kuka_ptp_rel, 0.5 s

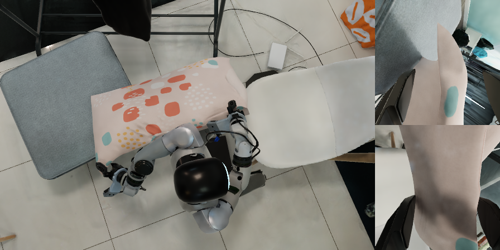R joints -66 22 42 16 -61 -24 84, 190 216 727, 17 55 -82, -18 83 53, 66. L joints 65 -8 -65 58 92 66 -46, -359 129 588, -63 60 -49, -54 12 84, 77. Camera -34 14 1878, 3 16 -99, 98 -21 0

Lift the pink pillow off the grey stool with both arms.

R: PTP_REL {A1 0.08, A2 0.04, A3 0.00, A4 0.00, A5 0.01, A6 0.00, A7 0.00}
R: GRIP(35.8)
L: PTP_REL {A1 -0.23, A2 -0.48, A3 1.13, A4 5.71, A5 -1.33, A6 -0.92, A7 6.82}
L: GRIP(77.6)
